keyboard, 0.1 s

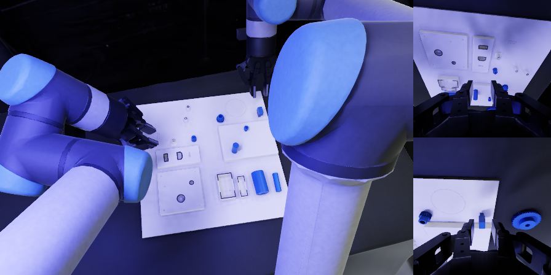R 158 678 486, 9 86 -50, 98 0 18, 27. L -122 585 293, 48 87 12, -24 -1 97, 27. Camera 748, 1 90 44, 100 -1 0

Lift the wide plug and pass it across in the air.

L> a1
